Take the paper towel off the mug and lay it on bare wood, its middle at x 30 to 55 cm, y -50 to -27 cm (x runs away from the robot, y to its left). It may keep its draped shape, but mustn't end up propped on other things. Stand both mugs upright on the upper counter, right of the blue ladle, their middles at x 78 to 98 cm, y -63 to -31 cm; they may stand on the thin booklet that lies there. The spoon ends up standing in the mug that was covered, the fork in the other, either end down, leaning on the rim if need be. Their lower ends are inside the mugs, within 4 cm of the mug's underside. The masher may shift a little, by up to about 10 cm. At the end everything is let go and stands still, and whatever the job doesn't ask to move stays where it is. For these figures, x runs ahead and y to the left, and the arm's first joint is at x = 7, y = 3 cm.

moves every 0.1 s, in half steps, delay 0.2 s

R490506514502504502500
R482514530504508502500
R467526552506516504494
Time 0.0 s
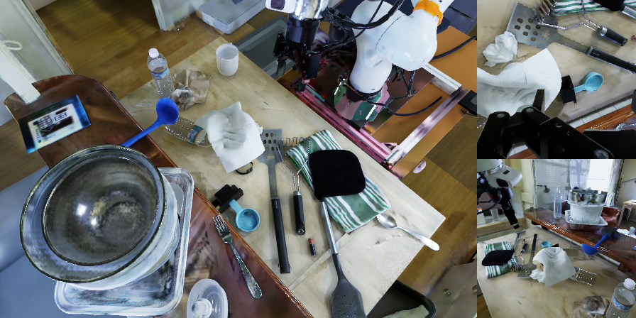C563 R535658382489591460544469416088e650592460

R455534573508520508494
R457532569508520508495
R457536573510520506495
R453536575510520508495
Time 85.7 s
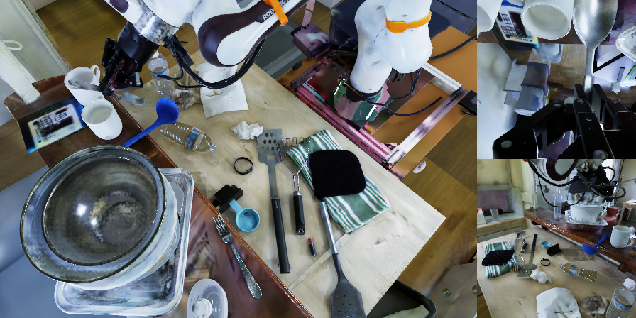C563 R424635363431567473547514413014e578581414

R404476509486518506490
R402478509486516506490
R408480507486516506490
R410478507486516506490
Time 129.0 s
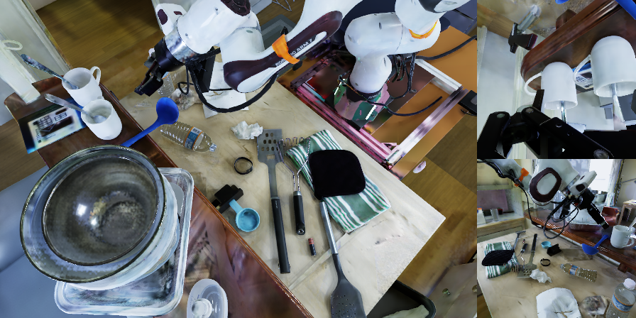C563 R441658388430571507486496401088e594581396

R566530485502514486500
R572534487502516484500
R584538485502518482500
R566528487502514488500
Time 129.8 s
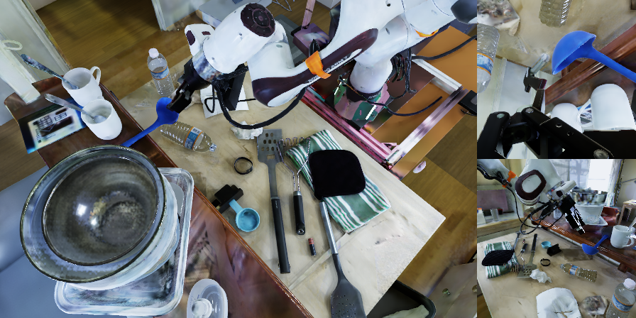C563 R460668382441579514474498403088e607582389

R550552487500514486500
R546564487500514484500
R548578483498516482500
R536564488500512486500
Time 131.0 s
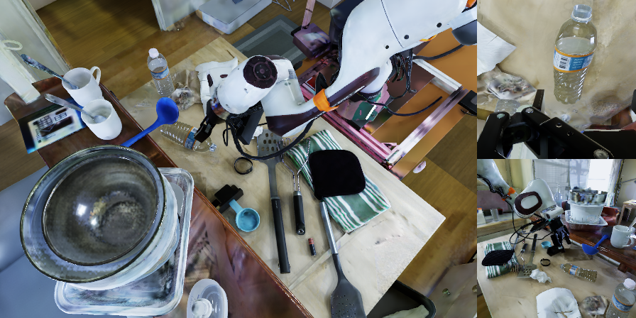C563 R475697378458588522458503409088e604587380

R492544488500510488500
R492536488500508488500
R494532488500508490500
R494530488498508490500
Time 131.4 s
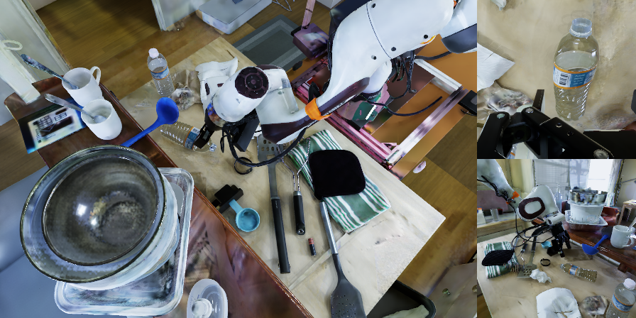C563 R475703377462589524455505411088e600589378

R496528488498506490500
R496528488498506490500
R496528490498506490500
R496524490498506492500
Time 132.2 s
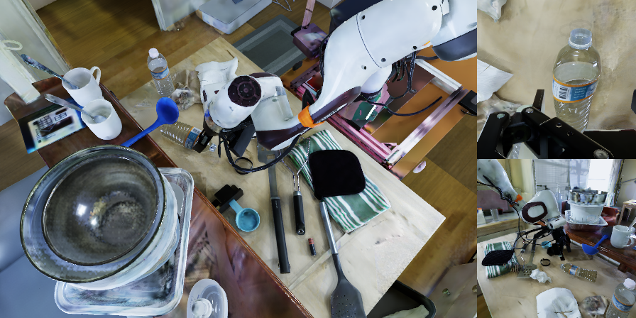C563 R474708377465590524453506412088e597591376

R496510490498504494500
R496508492498502494500
R496504494
hold
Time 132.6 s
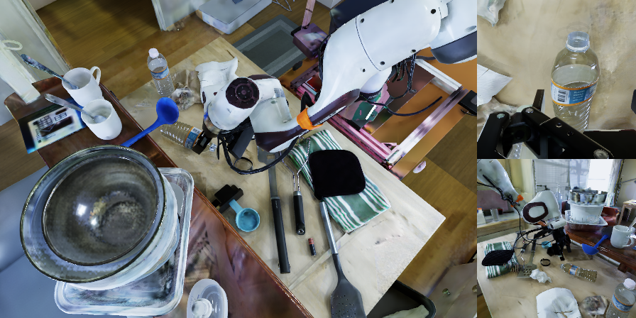C563 R474709376467591524451505413088e596592375

hold
hold
hold
hold
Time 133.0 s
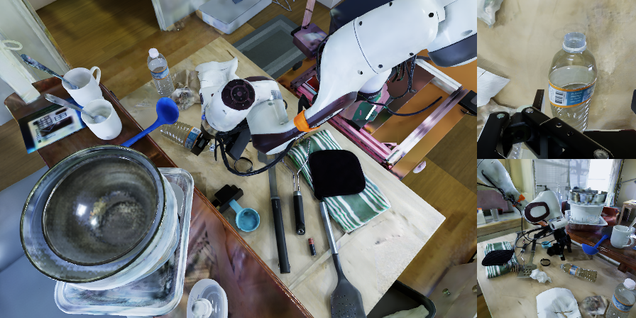C563 R474709375468592524451506413088e596593375

hold
R496510506
R490522512
R482538520
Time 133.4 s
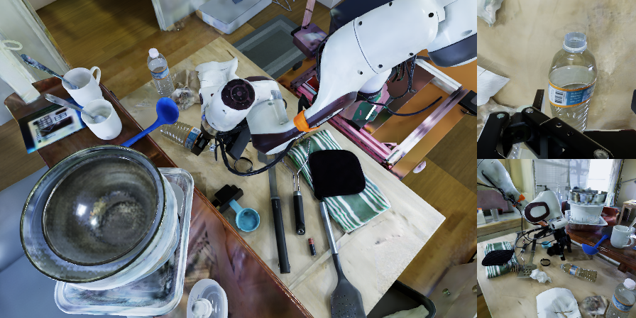C563 R474709375468592524452506413088e595593374

R472548524
R464554528
R460560528
R462556524502498506500
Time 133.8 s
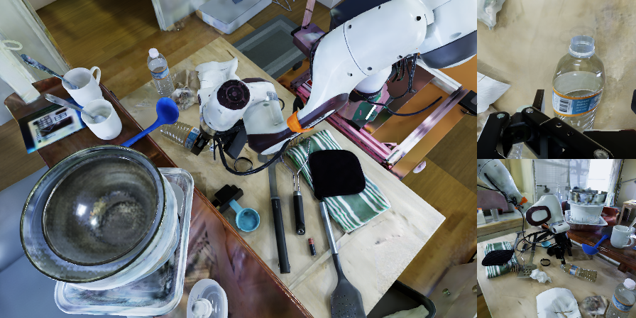C563 R472717379471593524451507413088e589596374

R464552520502498506500
R470542514502498506500
R472532510502498506500
R480518508500498506500
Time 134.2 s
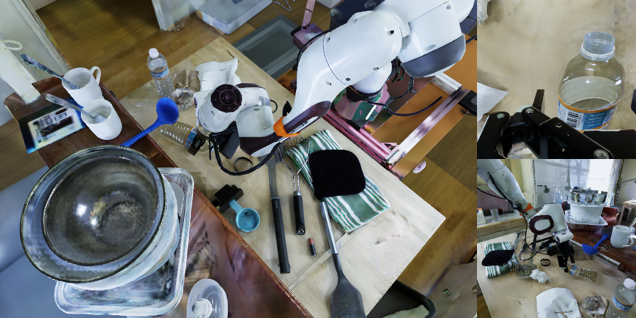C563 R469725383471593524451507413088e583599373

R486508508500498508500
R492496508500498508493
R496488508500498506493
R500486510500498506492
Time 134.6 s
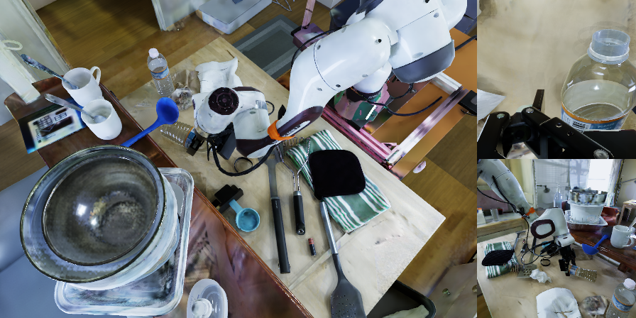C563 R468727385470592525451508413084e581601372

R502482514
R506480516
R508478516
R512480512
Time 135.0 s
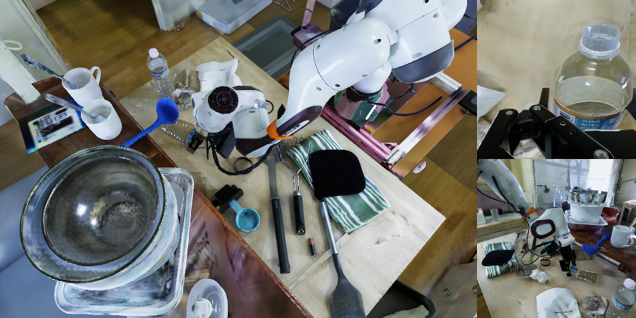C563 R467726386470592525451508413079e581601372

R514480508
R516480504
R516482504
R516476500
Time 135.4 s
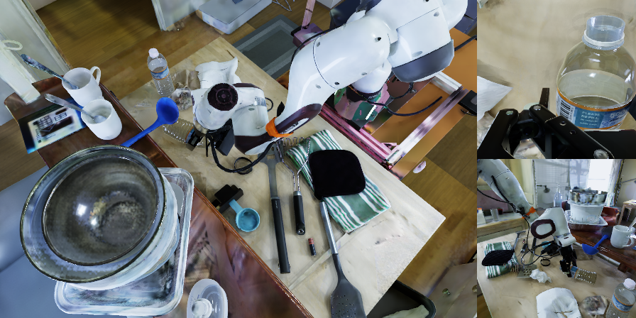C563 R467725388470592525451508413079e581600372

R518468494
R522458488498498504510
R526450484498498504510
R542432479498498502508
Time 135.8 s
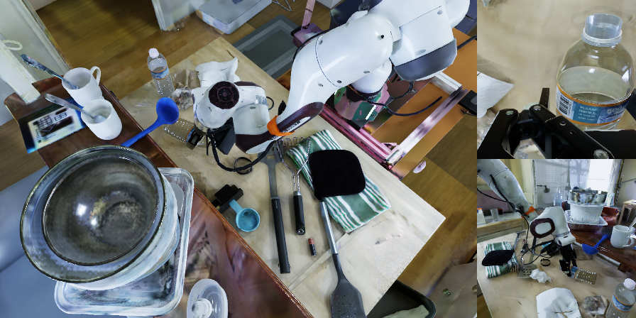C563 R467723387469592525451507413080e584599373

R554418477
R568402473
R578396469
R578408473
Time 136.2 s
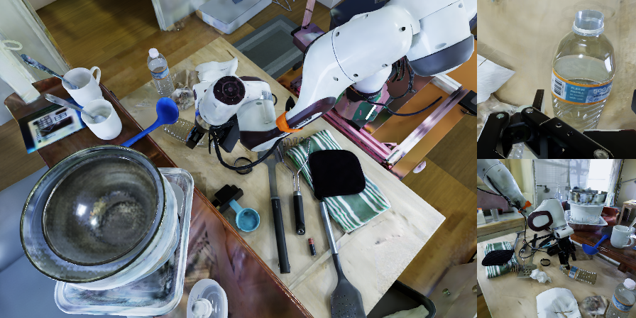C563 R469712384467591525453507412088e592595374

R572424479e577442561
R554458491e547458551
R540484502
R528502508
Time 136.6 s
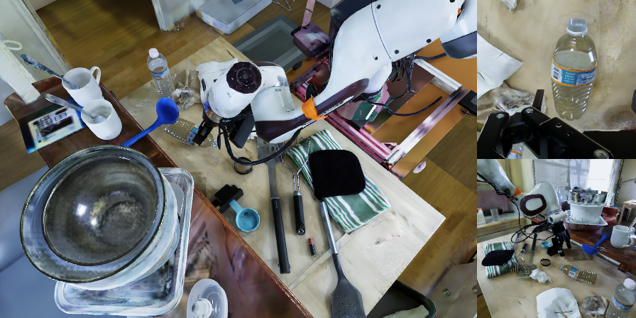C563 R477697378466591524453506412088e603589378

R520506512
R518506508
R516504506
R514504502
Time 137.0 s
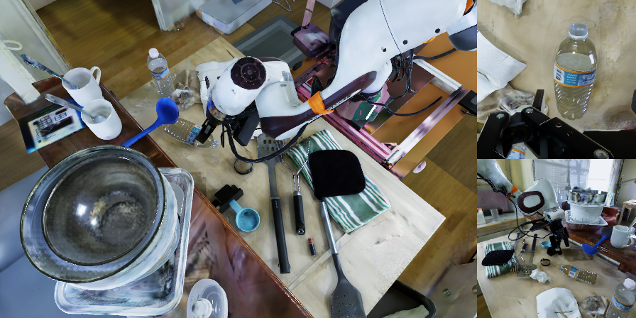C563 R478698379467591525453507412088e605587380

R510502500
R504500498
hold
R496498498
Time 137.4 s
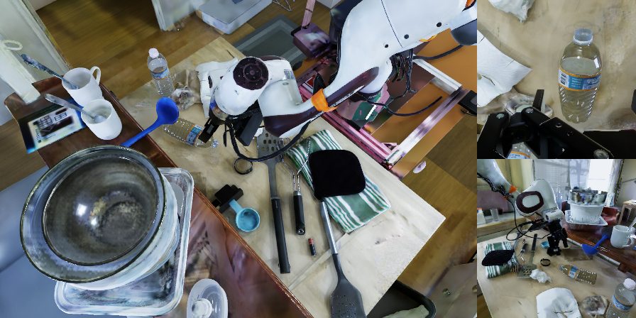C563 R481698380468592524452507413088e605586382

R496498500
R496498500
R496500500
hold
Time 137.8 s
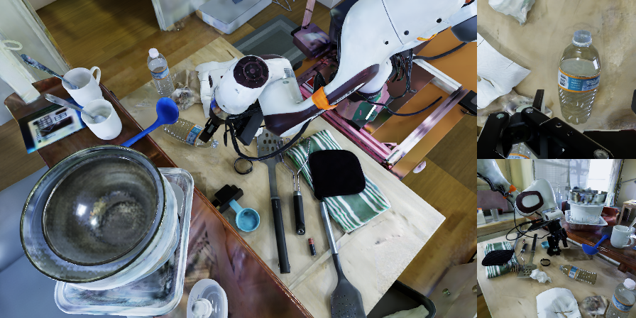C563 R481698379468592524452506413088e605586382

hold
hold
hold
hold
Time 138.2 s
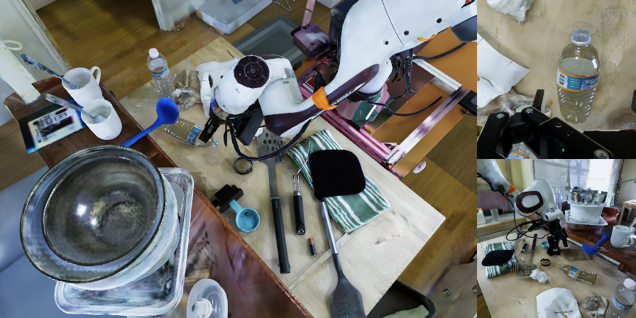C563 R480698379468592524452506413088e605586382

hold
hold
hold
hold
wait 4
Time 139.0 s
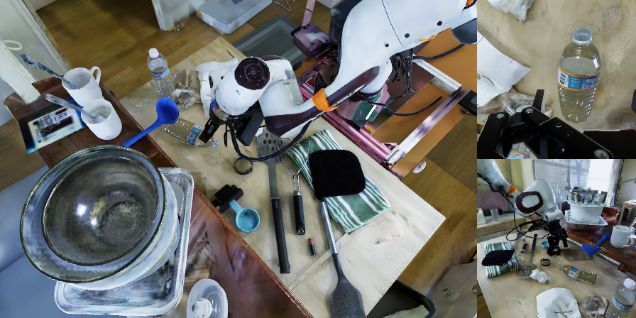C563 R480698379467591524452506412088e605586382

done
